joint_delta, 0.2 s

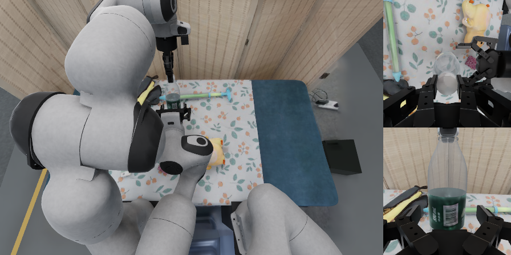R joints -48 -64 100 -153 -1 200 33, 449 97 203, 91 7 -42, 7 -100 0, 85. L joints -43 21 36 -90 -17 83 37, 527 103 305, -42 -3 -91, -91 -7 42, 29. Camera 64 8 873, 39 1 -92, 1 -100 -1

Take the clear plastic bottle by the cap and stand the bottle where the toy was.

R561512471460500482496499 L482429511398542589502471
